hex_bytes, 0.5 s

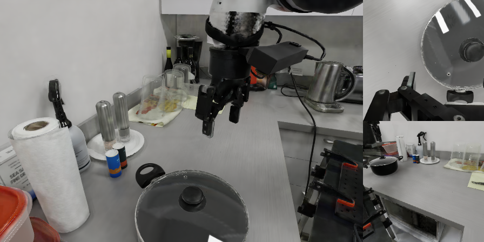R 85 211 363, -1 100 -2, -71 -2 -70, 88. Camera 486, 1 47 88, 100 -1 0

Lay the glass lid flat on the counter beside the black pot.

83C9F49198247E47E9000
